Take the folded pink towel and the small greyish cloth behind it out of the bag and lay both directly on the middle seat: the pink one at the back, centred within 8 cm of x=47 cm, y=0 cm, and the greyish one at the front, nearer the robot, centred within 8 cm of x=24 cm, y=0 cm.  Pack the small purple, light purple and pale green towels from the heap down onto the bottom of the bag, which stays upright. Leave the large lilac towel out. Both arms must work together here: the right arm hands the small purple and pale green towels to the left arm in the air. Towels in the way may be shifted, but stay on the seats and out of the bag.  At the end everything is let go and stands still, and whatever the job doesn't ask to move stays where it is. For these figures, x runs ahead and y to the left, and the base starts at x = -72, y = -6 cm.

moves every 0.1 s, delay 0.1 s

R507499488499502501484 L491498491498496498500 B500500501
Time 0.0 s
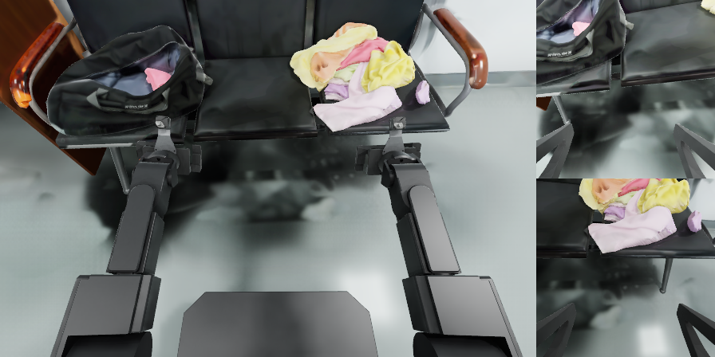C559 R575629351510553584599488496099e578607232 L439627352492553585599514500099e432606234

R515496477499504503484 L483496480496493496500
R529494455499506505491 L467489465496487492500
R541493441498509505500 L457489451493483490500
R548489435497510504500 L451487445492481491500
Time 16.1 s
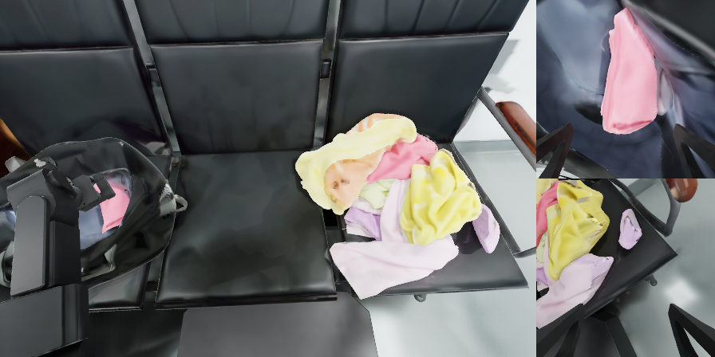C559 R631615250519573565586520452082e584568151 L387638310484596523578498562099e416598222

L499521505493500497500
L498509501497499499500
L498502501
hold
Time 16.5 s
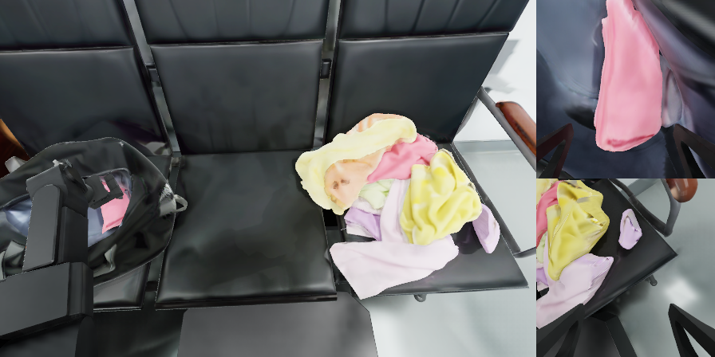C559 R631615250519573565586520452082e584568151 L387644312488598515579500562099e414597229

hold
hold
hold
L500499502
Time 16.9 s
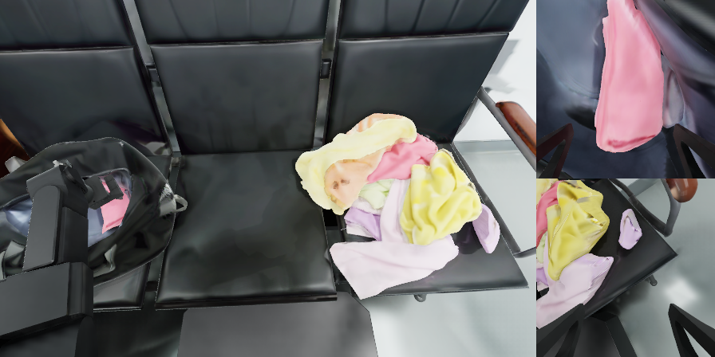C559 R631615250519573565586520452082e584568151 L387645312488598515579500562099e414597229

L500498502
hold
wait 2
L499510502
L497520503
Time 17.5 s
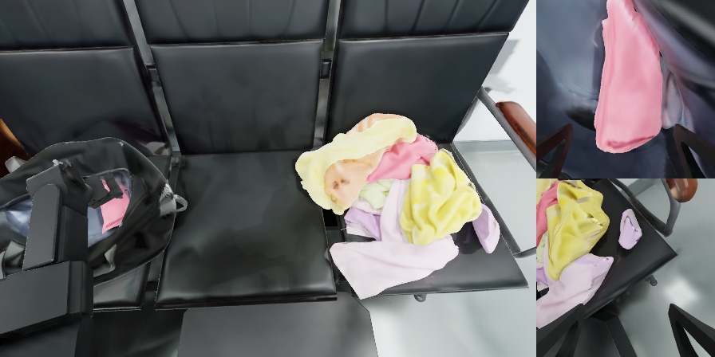C559 R631615250519573565586520452082e584568151 L386645313487598516579500562099e414597230

L498529501498501498500
L499533500498501498500
L496531497498502499500
L495528493498503498500
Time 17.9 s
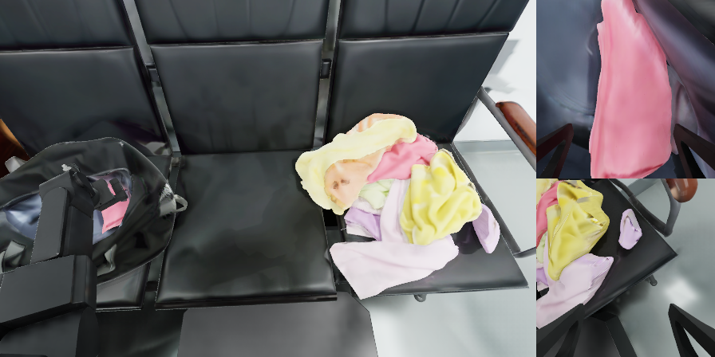C559 R631615250519573565586520452082e584568151 L384654315487598517580500560099e414597232

L491524490498504499500
L489521488498504500500
L490520488498504500500
L492521488498504499500
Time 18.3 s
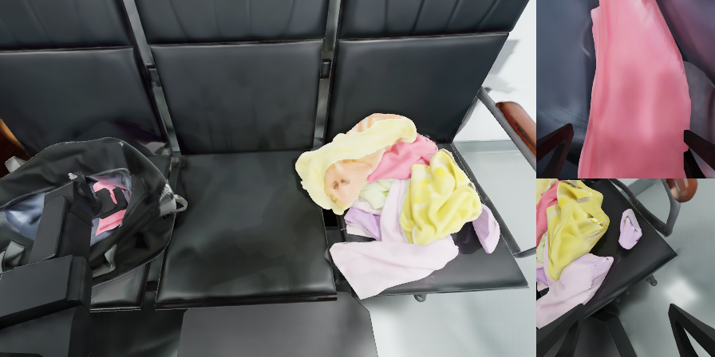C559 R631615250519573565586520452082e584568151 L381662313489598517584500555099e412595233

L495516489498502499460
L497508493498500500460
L500502497499500500460
L501502497499500500460
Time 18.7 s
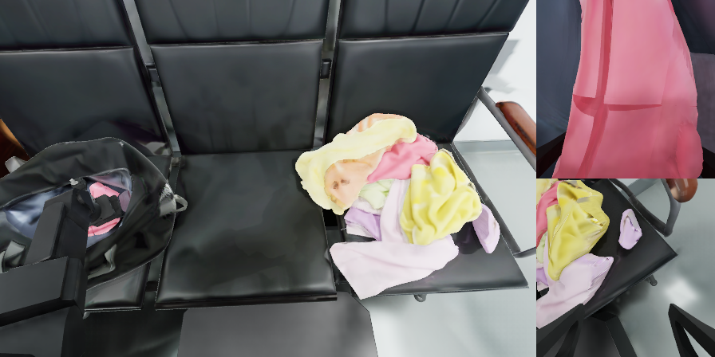C559 R631615250519573565586520452082e584568151 L379666311490598517585500552072e410595233

L501503497500500500460
L502503497500500499460
L502503496499500499460
L501503497499500499460
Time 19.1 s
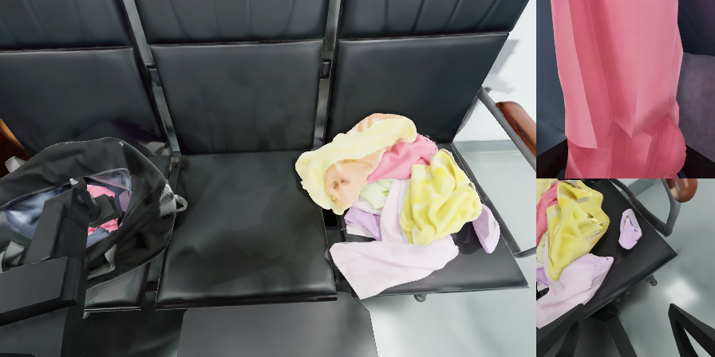C559 R631615250519573565586520452082e584568151 L379666311490598517585500552063e410594233

L501500496500496500490
L501497494500493500490
L504494496500492499490
L505493496501492499490
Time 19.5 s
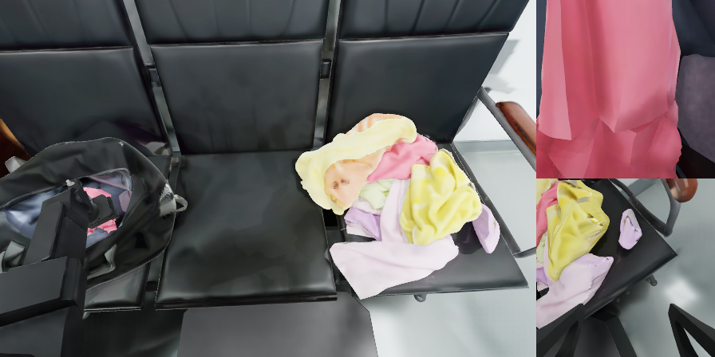C559 R631615250519573565586520452082e584568151 L378665309488598515582502557062e410595232

L509494497502492499490
L509495496501492499490
L508492496501490499490
L507488498501488500490
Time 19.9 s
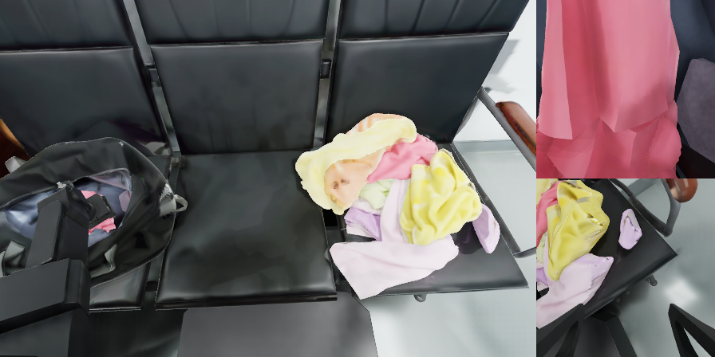C559 R631615250519573565586520452082e584568151 L378662307486598513573502568062e413596231

L508486500502488499490
L509488501503489499490
L507492503502494500490
L507496504
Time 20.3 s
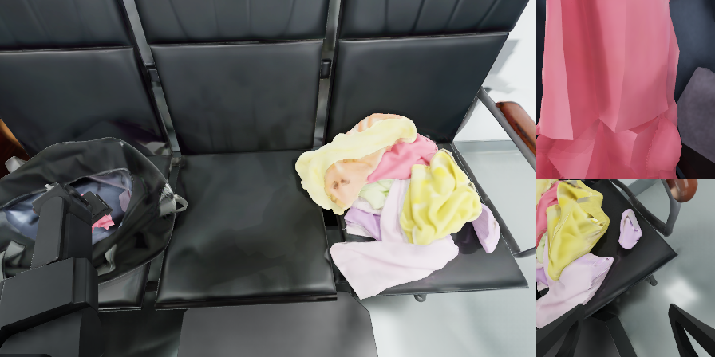C559 R631615250519573565586520452082e584568151 L378658306484598510561502579062e416598231

L506499503
L507499503
L507499503
L505499502
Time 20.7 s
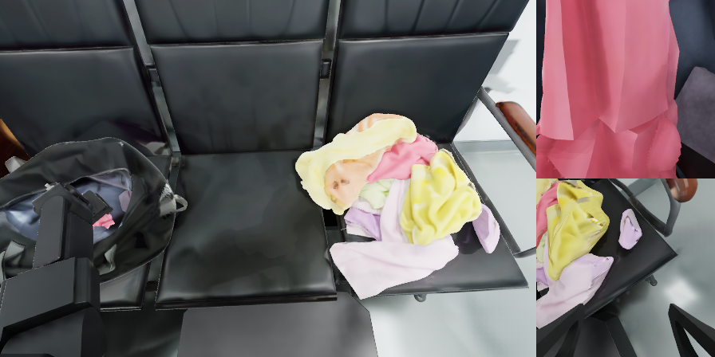C559 R631615250519573565586520452082e584568151 L379658306484598510561502579062e416598231

L502500501
hold
hold
hold
L500486500504499502490
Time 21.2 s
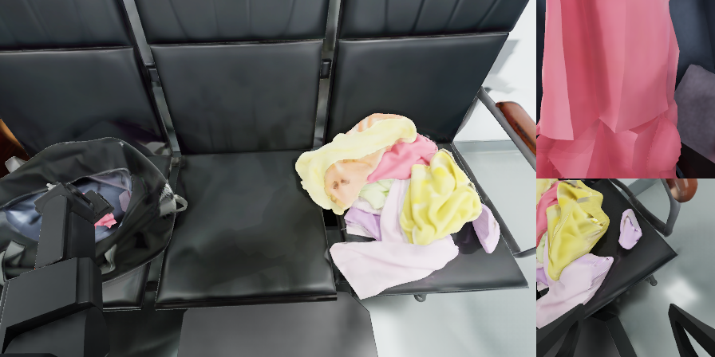C559 R631615250519573565586520452082e584568151 L379657307484598511561501579062e417598231

L499472501508498505490
L499453501512500510490
L500444498514502512490
L504433500516506513490
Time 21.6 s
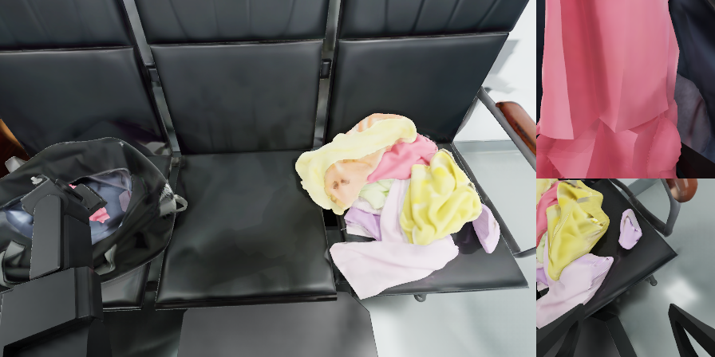C559 R631615250519573565586520452082e584568151 L379648307477596519560498580062e419600227

L506428501515509513490
L513429505514512512490
L517432506513513513490
L529448510511513510490
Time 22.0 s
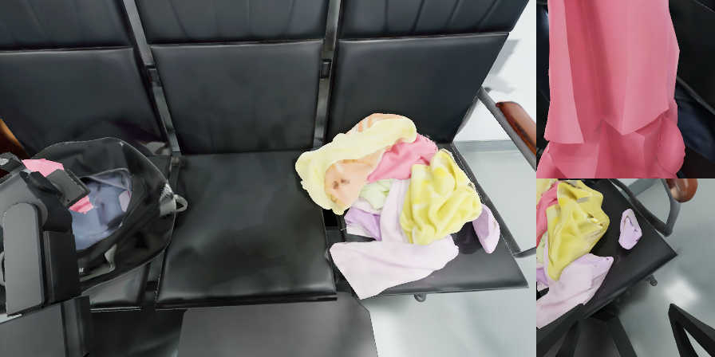C559 R631615250519573565586520452082e584568151 L383619308466584542569492572062e420600217

L539461514508515508490
L551478519504516505490e498500505
L558488521502516503490e503501510
L567497525501517502490
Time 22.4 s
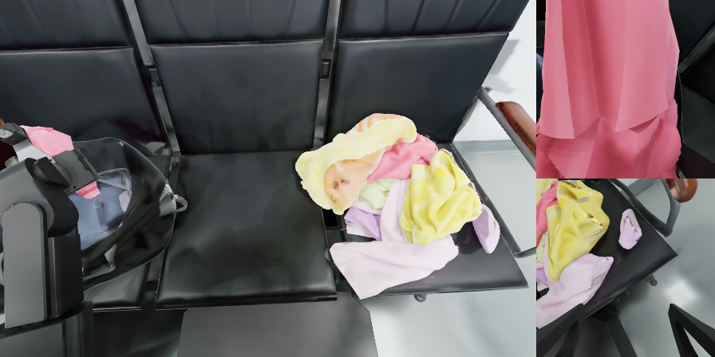C559 R631615250519573565586520452082e584568151 L398606314466576556582494557062e420600217

L572499528501517500490
L577499532501518499490
L573497532502517500490
L568504528500516499490
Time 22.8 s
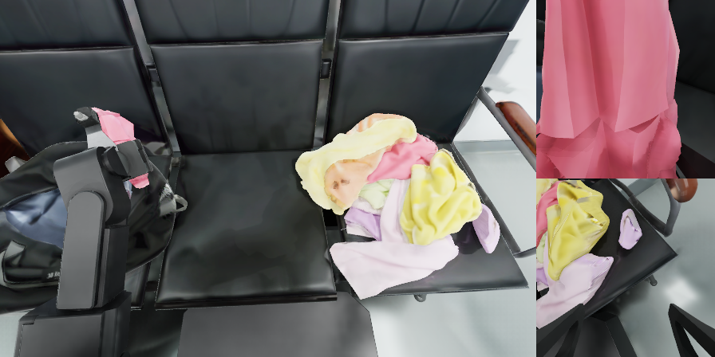C559 R631615250519573565586520452082e584568151 L425606324479575563593496537062e427603224

L566511525498515499490
L558520521495513500490
L555525518493511500490
L549536514489509500490
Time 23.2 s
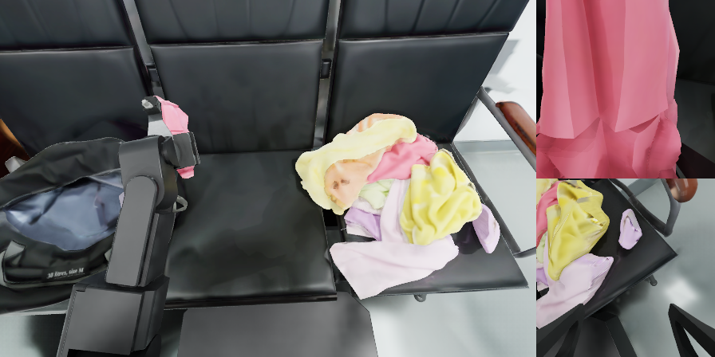C559 R631615250519573565586520452082e584568151 L446608332490576564598495521062e434604232

L549545511487509499490
L541558505483506500490
L534566499480504500490
L528572496478502500490
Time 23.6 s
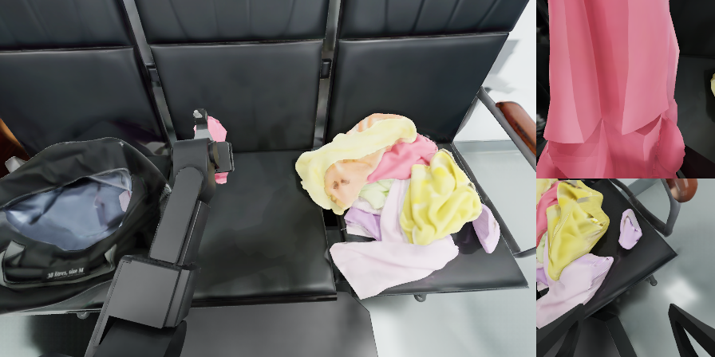C559 R631615250519573565586520452082e584568151 L465627335497587549599497511062e443604240

L524574494477501501490
L522566494480501501490e510493527
L519557493484502500490e507492526
L509544495491502502490
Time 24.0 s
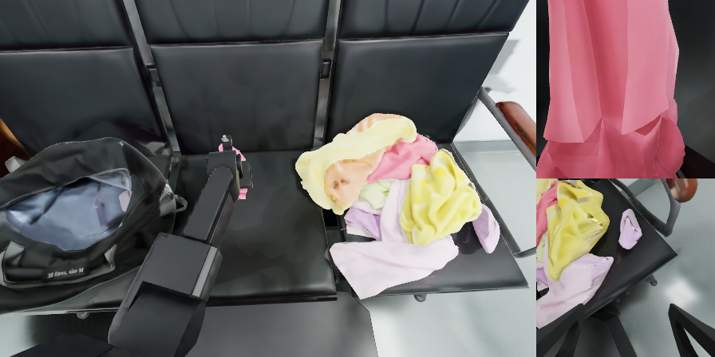C559 R631615250519573565586520452082e584568151 L474653333499597525599499512062e449603247

L507535495495501501490
L507529495497501500490
L507526497
L503515499
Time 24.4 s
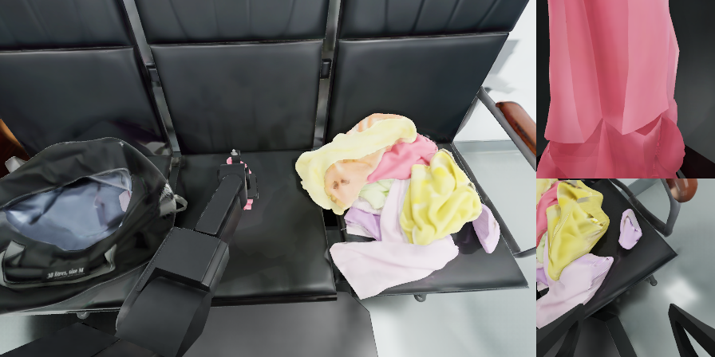C559 R631615250519573565586520452082e584568151 L476666331498598520600500510062e451602250

L502506500e497497508
L501501502e496497506
L496501503
L495501503
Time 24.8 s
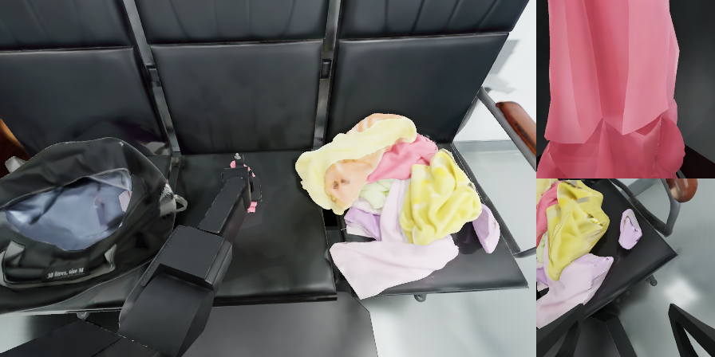C559 R631615250519573565586520452082e584568151 L479668330500598519599498511062e452602252

L495501503
L495500502
L496501501
L495501500
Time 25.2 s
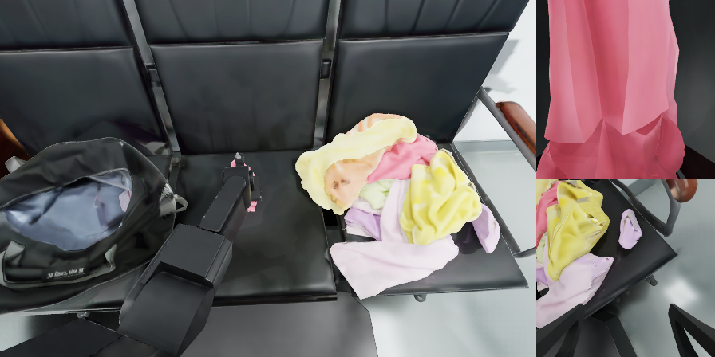C559 R631615250519573565586520452082e584568151 L479668331500598519599499510062e452601252

L495501500
L496500500
L498500500
hold
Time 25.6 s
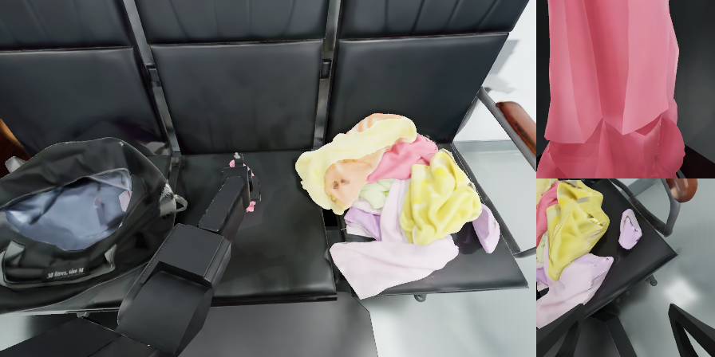C559 R631615250519573565586520452082e584568151 L478668331499598519600499510062e451601252

hold
hold
L500500500500500500539
L500500500500500500539
L500500500500500500534
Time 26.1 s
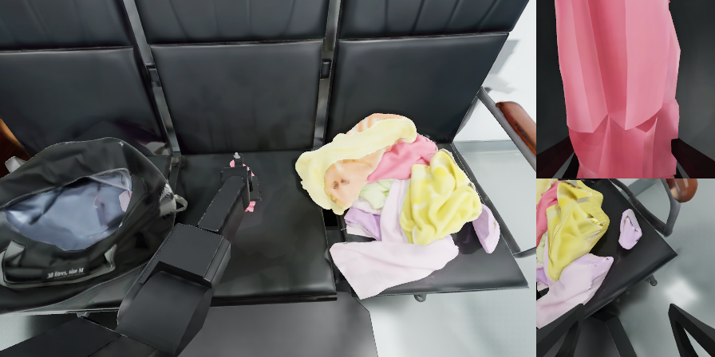C559 R631615250519573565586520452082e584568151 L478668331499598519600500510076e451601252

L501500500500500500513
hold
hold
hold
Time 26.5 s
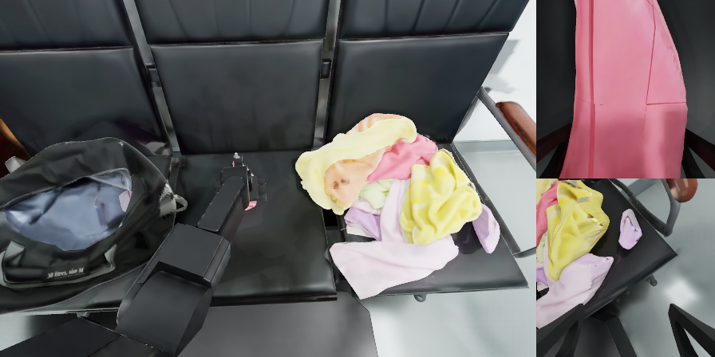C559 R631615250519573565586520452082e584568151 L478668331498598519600500510098e451601252

L501487498504500502500
L501473496508500503500
L501450492515500504500
L498441483517500506500
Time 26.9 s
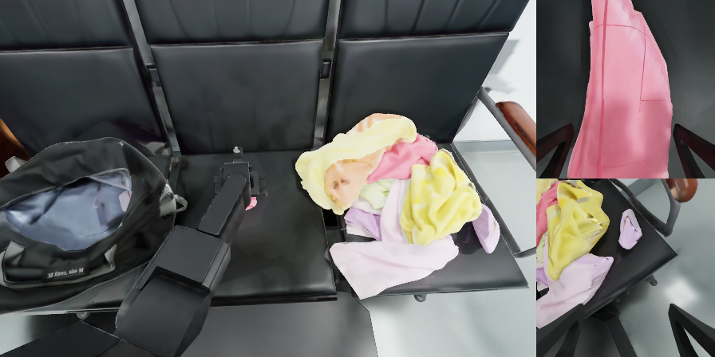C559 R631615250519573565586520452082e584568151 L477660332493596526599504511098e450602250

L490436486519501502500e474507464
L481433494521502498500e467503471
L465433497521501498500
L460438493519499496500
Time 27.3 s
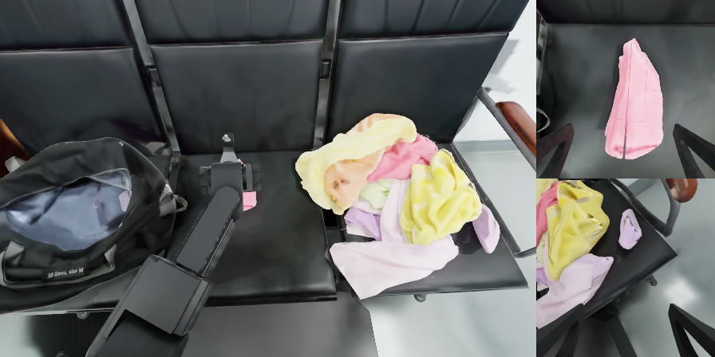C559 R631615250519573565586520452082e584568151 L471636330490586550599506510098e441604238

L453450488515495493485
L444458485512491491485
L440472481507489490492
L440480479504488490500
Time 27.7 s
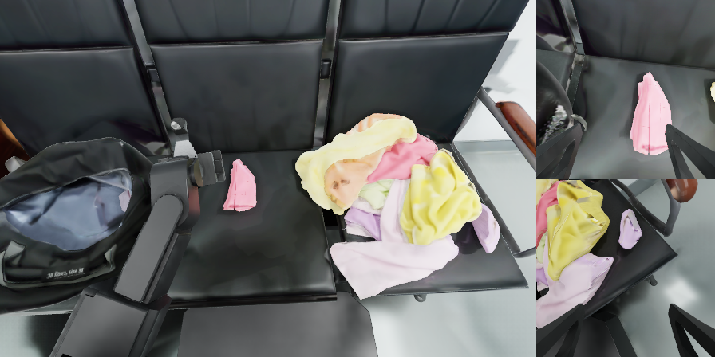C559 R631615250519573565586520452082e584568151 L454617327495576565598492517082e429603228

L436489476501485488500
L432493473500483487500
L427497471499482487500
L426498470498482486500
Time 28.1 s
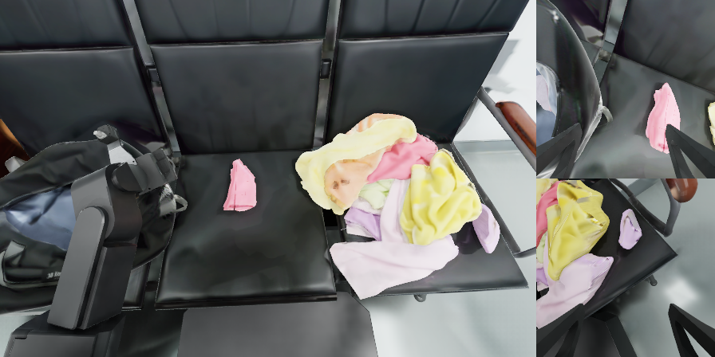C559 R631615250519573565586520452082e584568151 L431613319498576565590472535083e420600217

L426499471497482487500
L428500472497483487500
L439510477495485488500
L445521480493485490500
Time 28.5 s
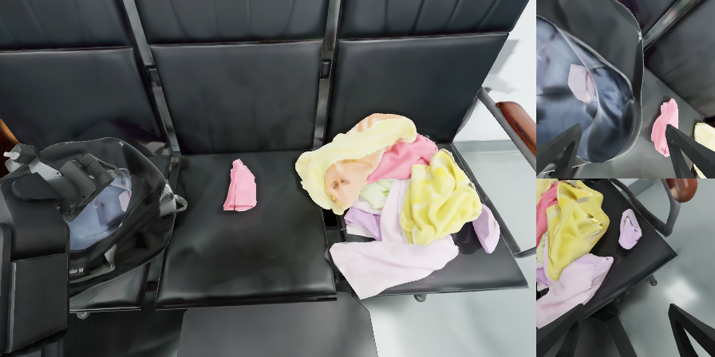C559 R631615250519573565586520452082e584568151 L405610311501576565573455552083e415597208

L464536490491489490500
L473546498490491491500
L491558512489495492500
L503564520488497495500
